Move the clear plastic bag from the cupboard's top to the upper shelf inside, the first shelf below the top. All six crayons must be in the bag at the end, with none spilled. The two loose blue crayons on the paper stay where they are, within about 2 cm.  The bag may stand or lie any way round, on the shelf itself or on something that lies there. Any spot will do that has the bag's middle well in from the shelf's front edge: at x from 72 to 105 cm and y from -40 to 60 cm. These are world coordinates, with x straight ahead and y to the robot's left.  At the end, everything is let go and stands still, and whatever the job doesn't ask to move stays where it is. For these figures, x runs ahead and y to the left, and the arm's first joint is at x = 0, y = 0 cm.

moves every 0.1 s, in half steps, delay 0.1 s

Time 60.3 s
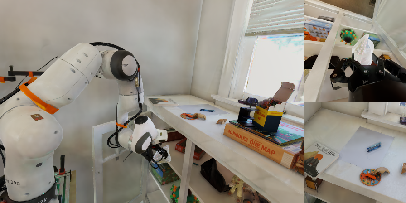C515 R529645477539582542436492576070e463509410

R588548589518506487490
R580542580517506489490
R582538579518504487490
R579536574519504486490
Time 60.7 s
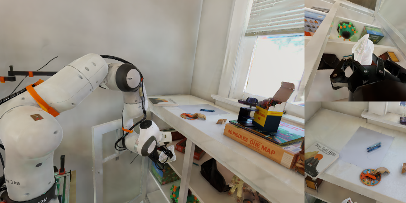C515 R539650486544578545437491577070e467520413

R569530561517504489490
R563526555517502489490
R557522550517502489490
R553518547516502488490
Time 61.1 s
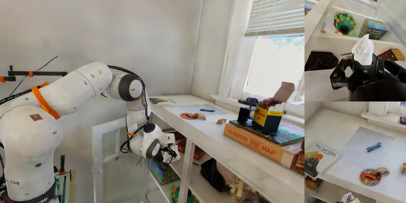C515 R546653493547574549437490577070e469529415

R547516541514502489490
R538514535513502490490
R533516527512502493490
R530520521510502494490
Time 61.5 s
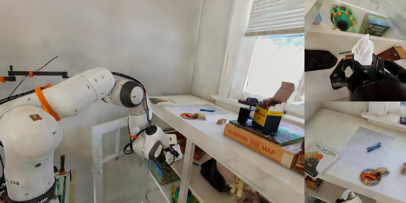C515 R550654498549571551436489576070e470535416

R528522518510502494490
R527526516508502495490
R524526516508502495490
R520522513508502495490
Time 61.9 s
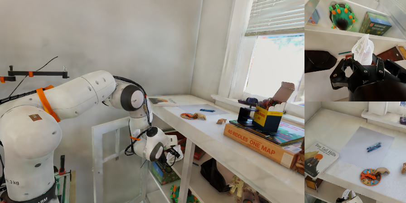C515 R552656499549570552436489576070e471539416

R519516512508502495490
R518512510507502496490
R517508508507502496490
R516506507507502496490
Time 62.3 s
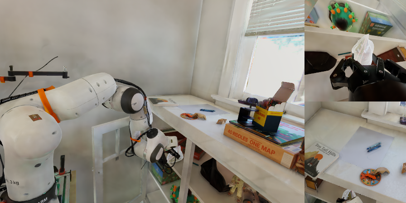C515 R553658500550570552436489576070e471542416

R516506507507502496490
R512506504507502496490
R509506504
R504504502
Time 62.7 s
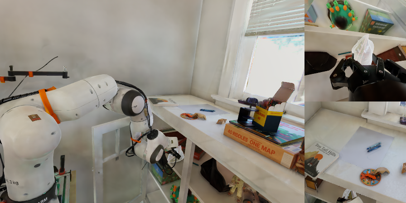C515 R554658500551568553437487576070e472544415

hold
hold
hold
hold
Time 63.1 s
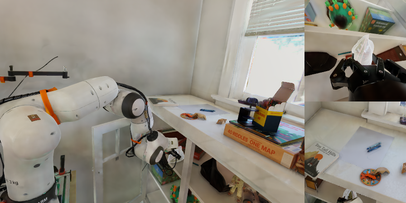C515 R555659501552566554437487576070e472545415

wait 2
R497500499498500501518
R496500498498500501518
R496500498498500501518
R496500498498500501518
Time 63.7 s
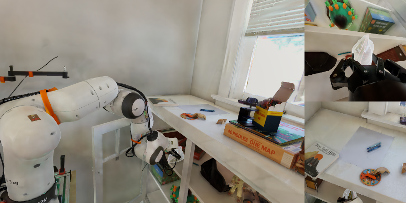C515 R555659501552566554437487576074e472545415

R476480480495500503510
R455462462494500506500
R436444446491500508500
R423430433489500509500
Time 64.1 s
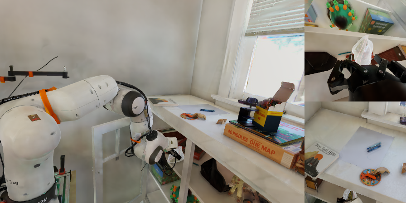C515 R554658500551567554437487576088e472544415

R413422425487500513500
R406420417487500513500
R426438431490500511500
R446458447493500507500
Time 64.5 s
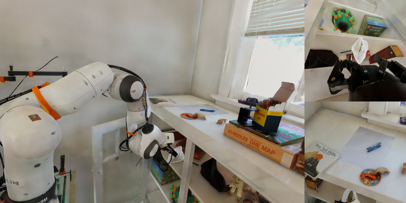C515 R544648493548571551437488577088e470528414

R465476463493500504500
R479488473
R484492482
R489494486
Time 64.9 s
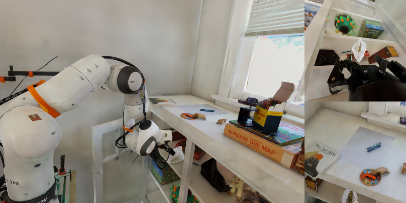C515 R540645489547573550437488577088e468520412

R492492491
R496492493
R500494496
R503496498
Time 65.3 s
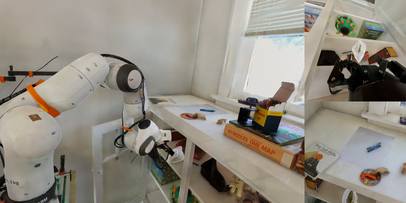C515 R539645487546574549437488577088e468518412

hold
hold
hold
hold
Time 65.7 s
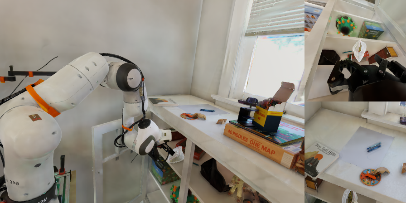C515 R539644487547574549437489577088e467518412

R499504503
R499504503
hold
hold
R503504501
R503504501
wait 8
R502500503
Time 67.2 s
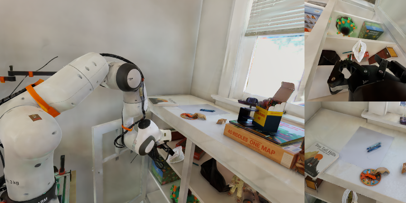C515 R539644487547574549437489577088e467518412

hold
hold
hold
hold
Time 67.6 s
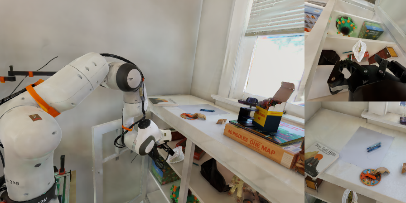C515 R539644487547574549437489577088e467518412

done
